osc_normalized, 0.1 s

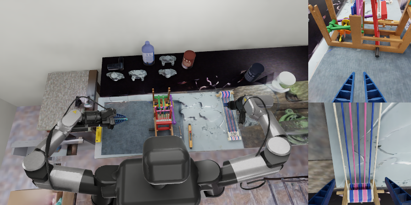R 414 -506 80, 30 1 -95, -2 100 0, 84. L 344 178 150, 15 -85 -50, -99 -17 0, 14. Camera 21 -1 1133, 39 -1 -92, -6 -100 -2

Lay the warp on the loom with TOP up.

[0.013, 0.002, -0.058, 0.000, 0.000, 0.000, -0.69, 0.000, 0.000, 0.000, 0.000, 0.000, 0.000, 0.73]
